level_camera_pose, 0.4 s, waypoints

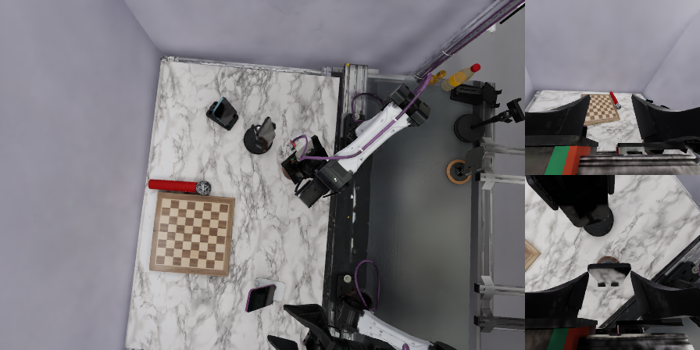R 120 911 130, -45 72 53, 75 -1 66, 87. L 42 635 -286, -91 -27 30, 38 -32 87, 87. Camera 1054, 0 100 8, 100 0 0
R530728282455572553575499566087 L510659178409473530538468587087

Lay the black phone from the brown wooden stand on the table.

R529727283454572552575500566087
